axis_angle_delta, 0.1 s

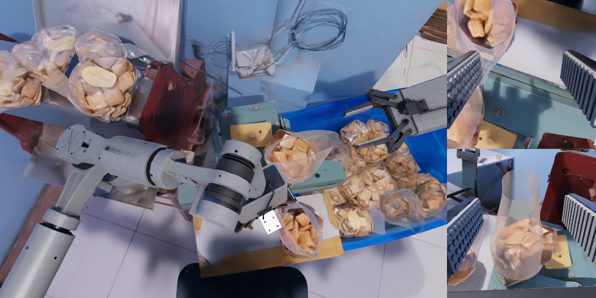R 473 -185 307, -27 93 -24, 94 30 14, 64. L 303 -7 234, -5 -20 -98, -47 87 -16, 62. Camera 191 74 896, 36 2 -93, 4 -100 0

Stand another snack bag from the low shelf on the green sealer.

right position: 0.0 0.0 0.0; rotation: -0.26 -0.49 0.83 0.1; gripper: 6.5
left position: 2.1 7.1 -1.4; rotation: -0.41 0.84 0.35 7.2; gripper: 6.5
